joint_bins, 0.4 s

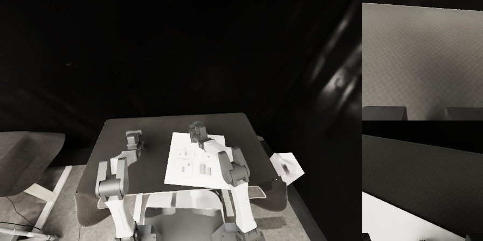R joints 18 133 93 8 0 0, 582 -65 25, 81 26 -53, 31 -95 0, 32. L joints 6 115 68 12 -2 -1, 513 307 27, 81 12 -58, 14 -99 0, 7. Camera -58 20 865, 70 0 -72, -2 -100 -2

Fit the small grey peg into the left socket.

128 124 131 121 127 128 106 125 114 138 102 126 127 0
